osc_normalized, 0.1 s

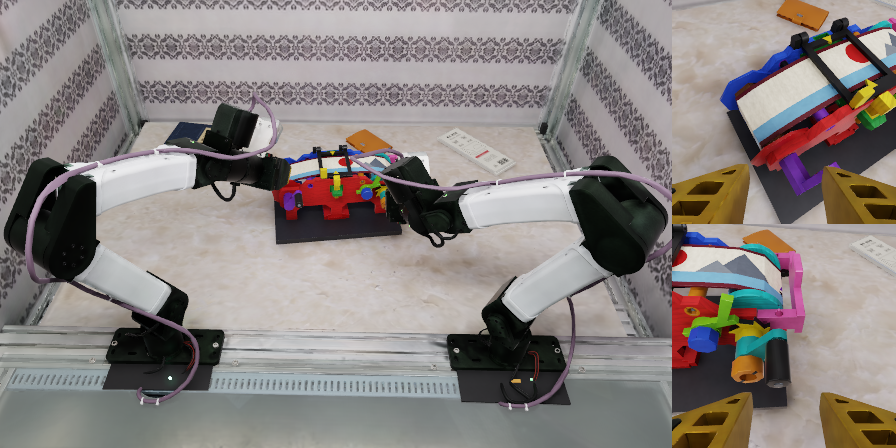R 271 -136 130, 85 5 -52, 8 -100 3, 34. L 300 129 173, 70 -36 -61, -41 -91 7, 36. Camera -534 -14 820, 73 2 -69, 2 -100 0

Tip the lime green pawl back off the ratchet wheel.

[-0.002, -0.002, 0.002, 0.000, 0.000, 0.000, 0.27, 0.000, 0.000, 0.000, 0.000, 0.000, 0.000, 0.22]
